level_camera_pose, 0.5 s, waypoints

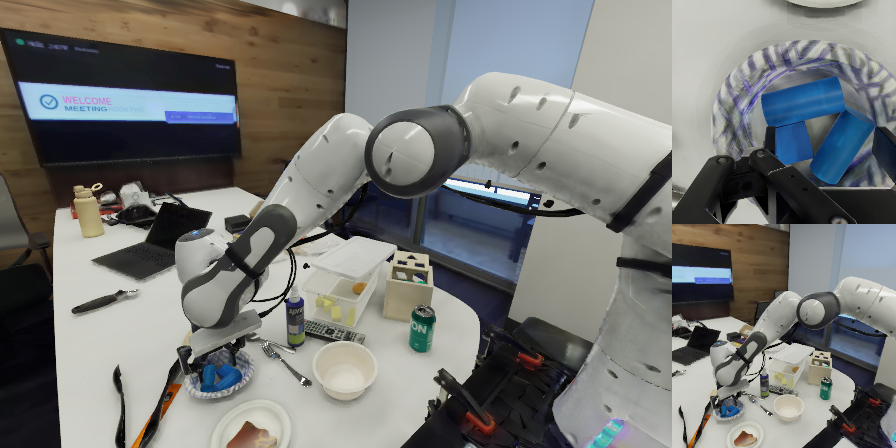R -261 563 536, 2 100 1, -76 2 -65, 72. Camera 609, 1 34 94, 100 -3 0
R435641384502600501424502435072

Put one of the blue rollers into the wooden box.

R441639382500600500444500417072
